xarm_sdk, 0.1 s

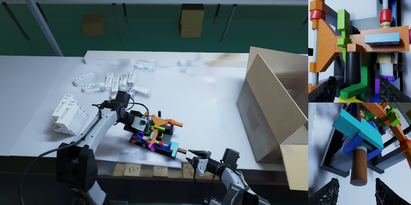R 239 -167 94, 52 79 -32, 73 -23 64, 41. L 351 70 168, 13 -58 -80, -88 30 -37, 48. Camera -53 -8 872, 62 3 -78, 4 -100 -1
right.set_servo_cartesian([239.0, -166.6, 94.3, 116.2, -44.4, 127.7])
right.set_gripper_position(374)
left.set_servo_cartesian([351.4, 69.7, 167.8, -155.5, -28.3, -120.9])
left.set_gripper_position(433)

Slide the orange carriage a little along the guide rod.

right.set_servo_cartesian([238.8, -166.5, 94.3, 116.3, -44.5, 127.7])
right.set_gripper_position(376)
left.set_servo_cartesian([358.2, 63.0, 161.1, -154.4, -27.9, -121.0])
left.set_gripper_position(442)
